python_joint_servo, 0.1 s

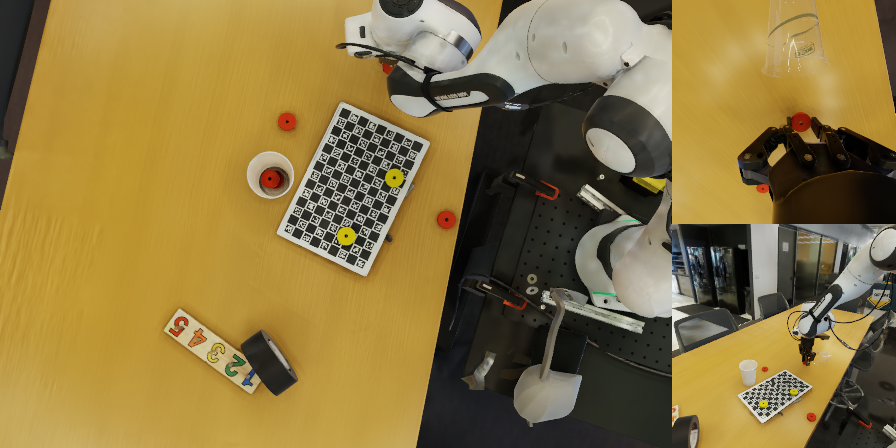R joints -38 30 16 -120 -16 147 -80, 531 -214 50, -4 -1 -100, -93 36 3, 36. Camera 488 219 1473, 3 -7 -100, -94 -35 0
arm.servo_j([-0.660, 0.523, 0.272, -2.089, -0.278, 2.561, -1.392])
arm.gripper.move(0.036)

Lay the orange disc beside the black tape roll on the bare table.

arm.servo_j([-0.659, 0.585, 0.266, -2.044, -0.294, 2.602, -1.411])
arm.gripper.move(0.025)
